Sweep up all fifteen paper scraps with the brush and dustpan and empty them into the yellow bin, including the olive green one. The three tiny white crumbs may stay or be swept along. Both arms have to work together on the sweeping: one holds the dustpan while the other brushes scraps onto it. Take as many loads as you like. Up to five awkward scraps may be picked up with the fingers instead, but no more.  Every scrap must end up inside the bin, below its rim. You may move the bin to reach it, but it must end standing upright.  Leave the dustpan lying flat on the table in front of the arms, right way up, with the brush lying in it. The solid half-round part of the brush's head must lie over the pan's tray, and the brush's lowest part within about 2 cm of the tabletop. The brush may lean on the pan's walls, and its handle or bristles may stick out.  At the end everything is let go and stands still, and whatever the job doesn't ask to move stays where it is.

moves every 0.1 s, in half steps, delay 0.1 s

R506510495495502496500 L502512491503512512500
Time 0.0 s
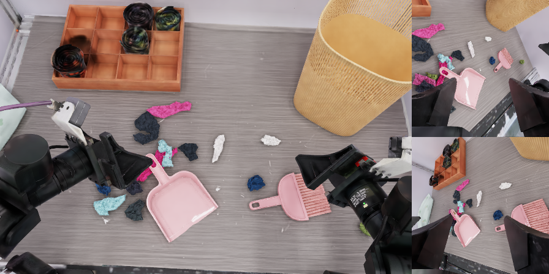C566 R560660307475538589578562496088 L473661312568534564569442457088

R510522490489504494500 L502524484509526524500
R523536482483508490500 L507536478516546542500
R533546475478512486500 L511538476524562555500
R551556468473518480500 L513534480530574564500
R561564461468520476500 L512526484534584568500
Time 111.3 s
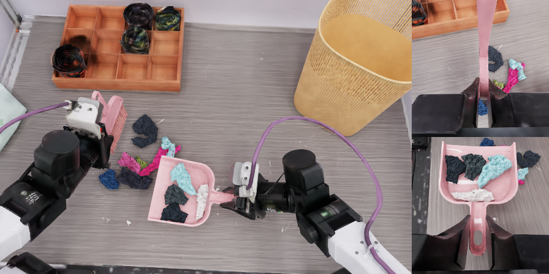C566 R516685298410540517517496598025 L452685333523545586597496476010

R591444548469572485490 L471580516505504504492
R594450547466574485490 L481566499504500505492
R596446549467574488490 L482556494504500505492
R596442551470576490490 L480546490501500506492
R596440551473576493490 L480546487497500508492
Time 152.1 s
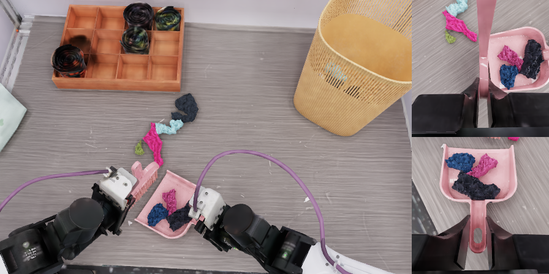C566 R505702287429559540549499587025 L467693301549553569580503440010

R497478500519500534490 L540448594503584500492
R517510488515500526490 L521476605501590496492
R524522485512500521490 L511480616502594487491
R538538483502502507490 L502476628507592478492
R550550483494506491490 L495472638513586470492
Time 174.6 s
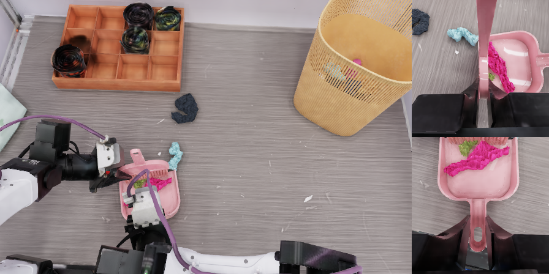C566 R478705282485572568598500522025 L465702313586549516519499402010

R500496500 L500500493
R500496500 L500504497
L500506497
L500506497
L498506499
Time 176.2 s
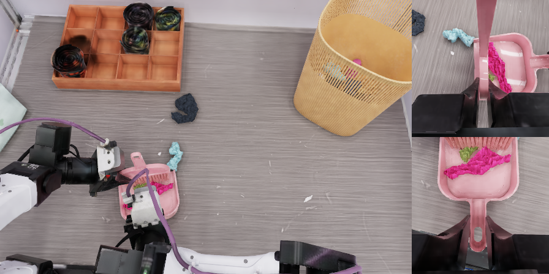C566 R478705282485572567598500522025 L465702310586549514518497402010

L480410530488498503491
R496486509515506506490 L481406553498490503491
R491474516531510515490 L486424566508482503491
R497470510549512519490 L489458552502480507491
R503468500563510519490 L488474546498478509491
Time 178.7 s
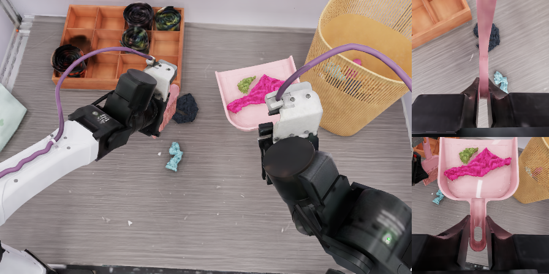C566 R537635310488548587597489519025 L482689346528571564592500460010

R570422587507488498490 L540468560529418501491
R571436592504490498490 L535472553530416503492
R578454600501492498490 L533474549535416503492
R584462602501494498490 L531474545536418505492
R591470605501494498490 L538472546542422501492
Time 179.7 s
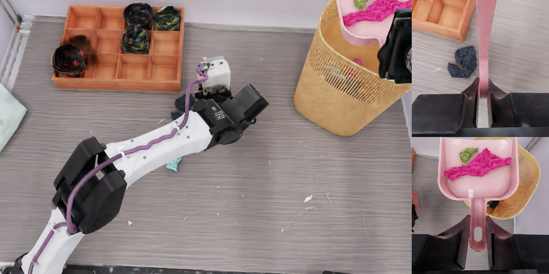C566 R585620343506552585599488500025 L509698359477554581596501527010

R574522538475486419490 L497514518516492502491
R556510522472478400490 L488508513512494504491
R542498517471474391490 L486504509510494507491
R534492518471470389490 L484502508508494506491
R533496522468472392490 L479506505509494504491
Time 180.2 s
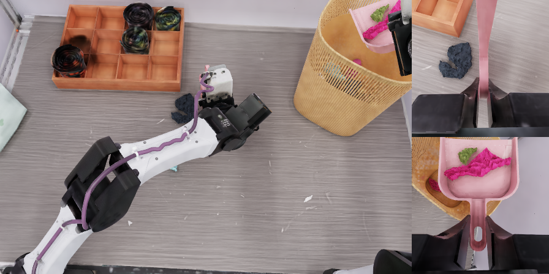C566 R595624347523559577584448514025 L510703360476552582596499529010

R535502523465474392490 L472510504512492501491
R530496527466474395490 L452508494510490500491
R526488529467474396490 L435506484506490502491
R518486526470476406490 L417508474501490506491
R513488522474478414490 L404506469497490510491
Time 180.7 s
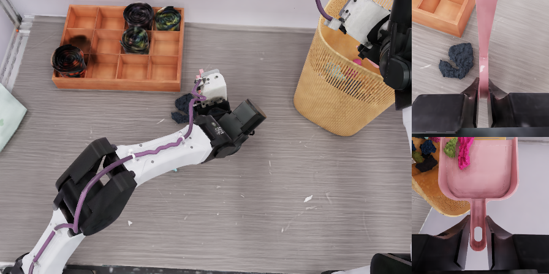C566 R598628349543559568537420546025 L508703359477548585595491531010

R506490515480482430490 L397506468496490512491
R503490510486486445490 L391506469495490514491
R500488507496490465490 L388506467496490515491
R495492506503494480490 L383506466496488515491
R495490506506498489490 L382506465494488515491
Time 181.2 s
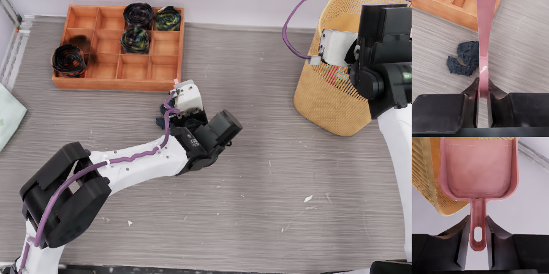C566 R598632350553556564504423564025 L493704352473548584593491535010

R497488508509500492490 L382506465492490517491
R498486509509500494490 L397502468492492517491
R498488509509500494490 L411496472491492518491
R498488509509500494490 L439494485492494517491
R498488509509500494490 L456496489494496515491
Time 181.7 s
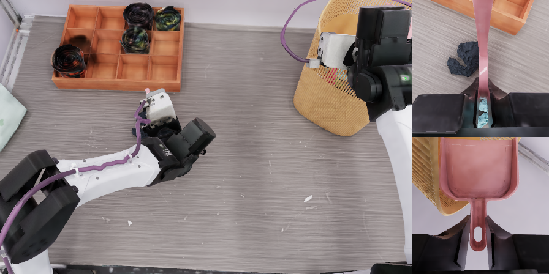C566 R598632349554555564502423564025 L479704346469549581592493539010

R498488509509500494490 L462496494496496515491
R498488506508500496490 L463496493496496515492
R499490504507500498490 L464496495496496515492
R500494503 L464496495496496515492
L466496495495498514492
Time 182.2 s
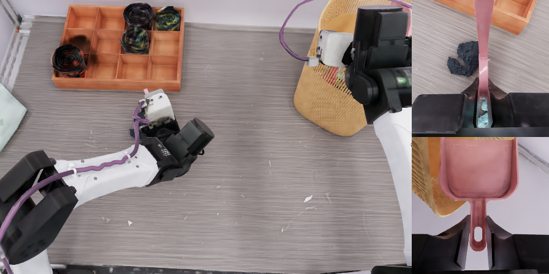C566 R598631350555551566500421561025 L478704345468549581592495539010

L472496497497498510492
R500504500 L484496498500498507492
R498504499 L496496502
R498504499 L503496502
R500504500 L503496502
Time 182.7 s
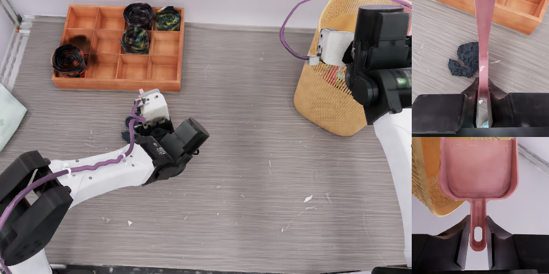C566 R598630351555550566500420560025 L474704345464550579592501540010

R498504499 L505496504
R498504499 L505496504
R498504499 L505496504
R500504500 L506496505
R500504500 L506496505
R500504500 L506496505
R501504498 L506496505
L506496505
L506496505
L506496505
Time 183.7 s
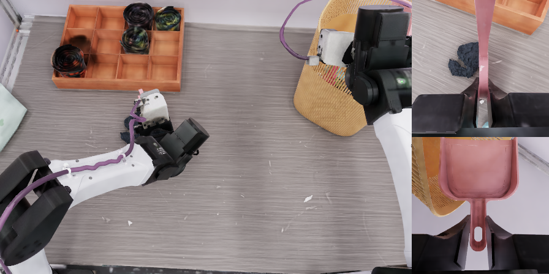C566 R598631351555550566500420561025 L473704344464549579591502540010

L506496505
L506496505
L506496505
L512492501495504504492
L518488499488506509492
L539448511483526502492
L555414521481544496492
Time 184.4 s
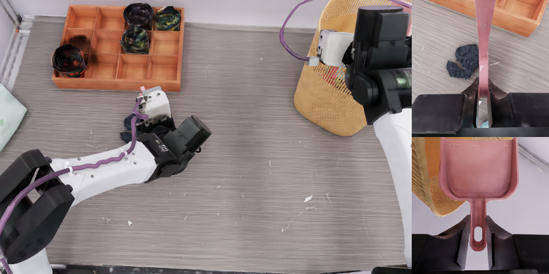C566 R598631350555551566500421561025 L475702346464549579591503540010

L537400525484582491492
L516388529491612486492
L472408521496622485491
L452434511504622488492
L460468500510622493492
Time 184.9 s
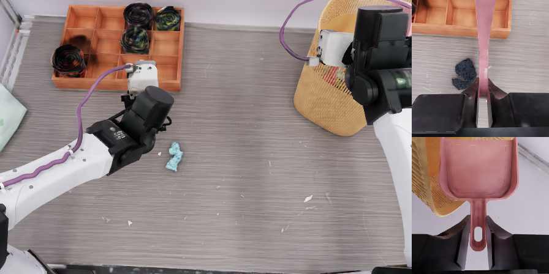C566 R598631350555551566500421561025 L471687351498557582600500502010

L469490492514620495491
L471494496519612494492
L470488500524604491492
L473484503527586487492
L478486503527572487492
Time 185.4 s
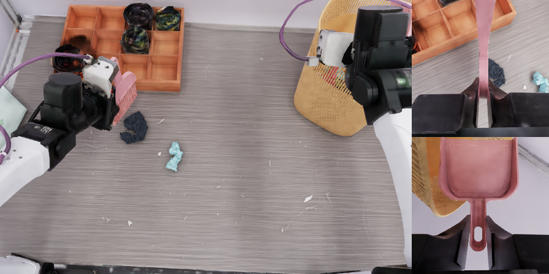C566 R598631350555551566500421561025 L452689353536558573590499456010

L489494502518548489491
L492506501510530490492
L508502496506522489492
L518494493507520490491
L523488492508518489492
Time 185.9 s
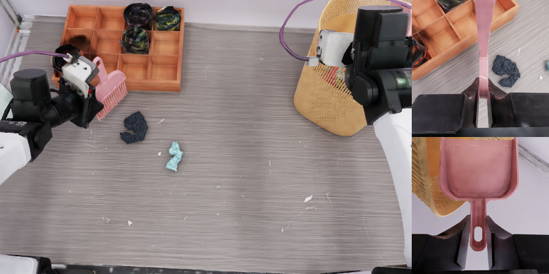C566 R598631350555551566500421561025 L444691356547554570583500444010

L525486493508518489491
L523486492507516490491
L523488492507516490491
L520490493506516492492
L516492492504512491491
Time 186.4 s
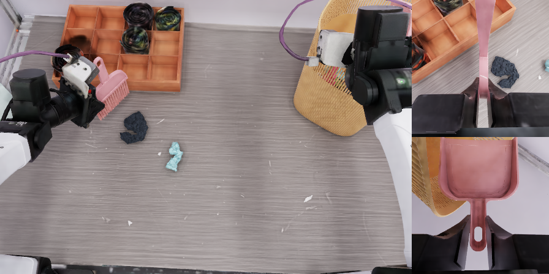C566 R598631350555551566500421561025 L445690356550552569581500441010

L512492494503510492492
L509494494501506496492
L507494498
L504496498
hold
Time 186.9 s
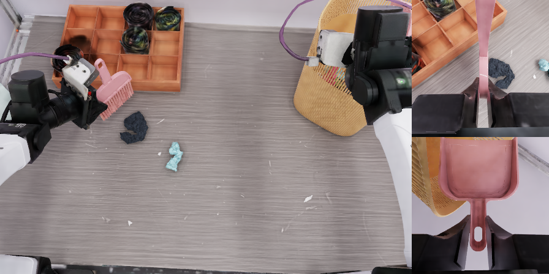C566 R598631350555551566500421561025 L447690355555549567578498437010

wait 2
R491510498502504517490
R485520496508506533490 L498498499
R478518496517512558490
R476508499528518576490 L497498498
R472490504538526593490 L495498496500498500492
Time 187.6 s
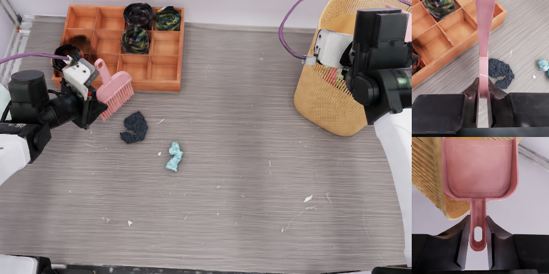C566 R596634349549557566513420559025 L447690355555549567578498437010

R468488509541530603490 L494498495
R463492513539530606490 L493500492500496500492
R458494516537530607490 L490504490
R456488519536528609490 L487508490497494500492
R455480524537528612490 L487512490497494500491
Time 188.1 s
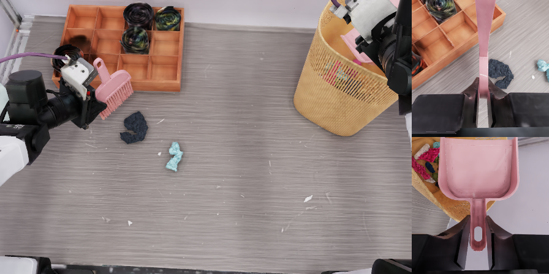C566 R594629348531560574560428534025 L447688354555548568578499437010

R459466529537522607490 L486512499497492500492
R461456533538518603490 L484514505499492502492
R437440511538494576490 L483516510502492501492
R411426489541474553490 L483520510502492501492
R373426453543454529490 L486526509502492501492
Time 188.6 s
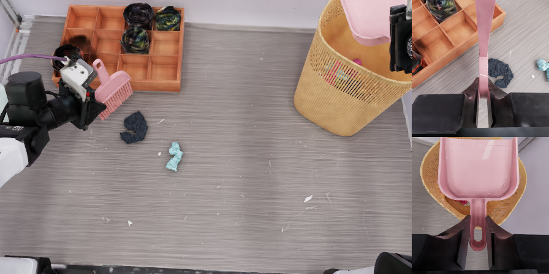C566 R590625349509556583596472509025 L447688354555548569578499438010

R348424420544440515490 L487532508500494500492
R332450408540434510490 L487536508500494500492
R333480413532434507490 L488538506497494500492
R349534428519438504490 L488538506497494500492
R361570439509440504490 L488536506497494500492
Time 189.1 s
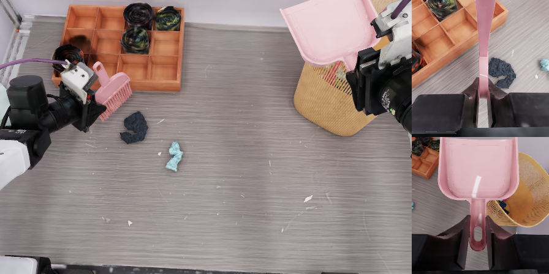C566 R564620330475540588591480535025 L446691354554547569579500438010

R385602454502448504490 L488534506
R400616461498454503490 L489536504
R414622468496460505490 L489536504
R420626470496462505490 L489536504
R425628474496464505490 L489536504
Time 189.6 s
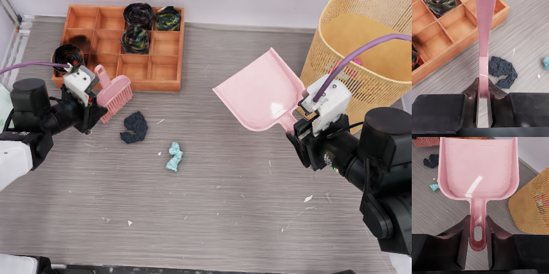C566 R545648317451547573578487561025 L446694354554547569579500438010

R426628475495464506490 L489534504497494500492
R426626475497464508490 L489532504
R427626474496466509490 L489532504497494500492
R434622471497468508490 L488532503497494500492
R443614470495472506490 L489532502497494500491
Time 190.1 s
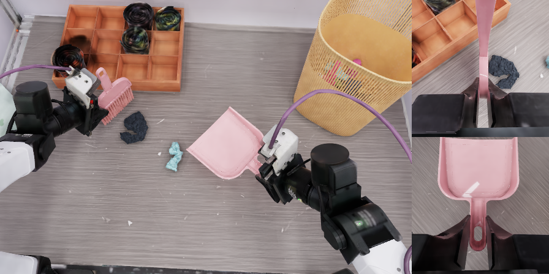C566 R535681307439557556566496575025 L446696354554547569579500438010

R462600477492482501490 L489530502497494500492
R480588480486490495490 L489528502497494500492
R487554490485494486490 L488528503497494500492
R490530497483498480490 L488528503497494500492
R477504511489496484490 L489530502497494500491
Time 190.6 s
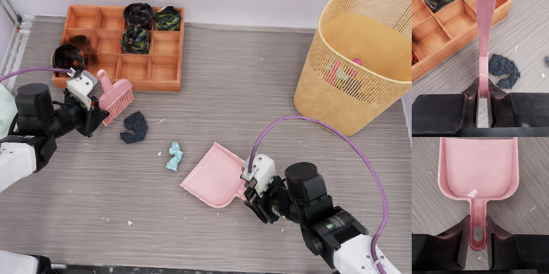C566 R532702300439566543559503581025 L446698354554547569579500438010

R469480522494494491490 L489530502497494500491
R472472524 L489530502497494500491
R481478519 L488530503497494500492
R484488515502498501490 L489530502497494500492
R482492517503500502490 L489530502494494501492
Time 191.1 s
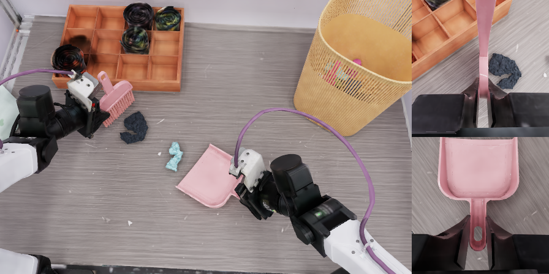C566 R529702302442571539558502582025 L446699354554547569579500438010

R479496522 L487528500494494501492
R475498524 L489526502494494501492
R475502524 L489524502497494500492
R476506522 L489524502497494500492
R478508516502498501490 L487524500497494500492
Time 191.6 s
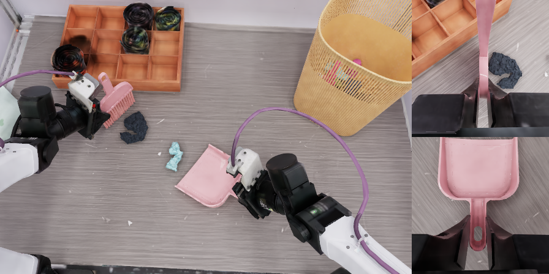C566 R528703303442572539558502581025 L446700354554548569579499438010

R483514510498496499490 L487524500494494501492
R486512505 L488522499494496501492
R488504506 L493512500
R489502504 L497504500
R489502504
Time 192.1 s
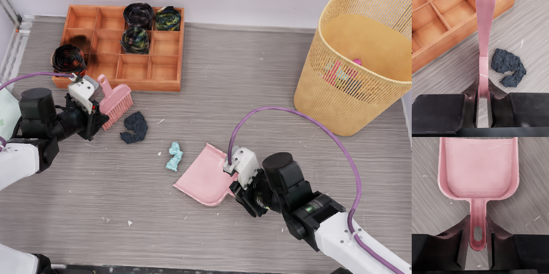C566 R527705303443572539558502581025 L445704354553550569580499440010

R489502504
R489502504
R490500503
R493498502
R494498501
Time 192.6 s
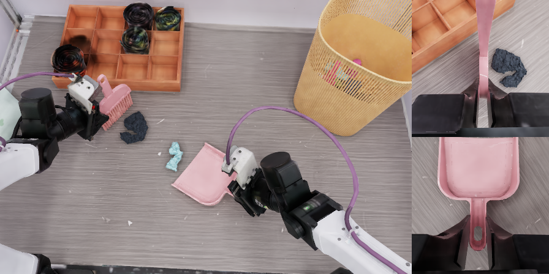C566 R526705304442572539557502582025 L445703354553549569580499440010

R497496500
hold
hold
hold
hold
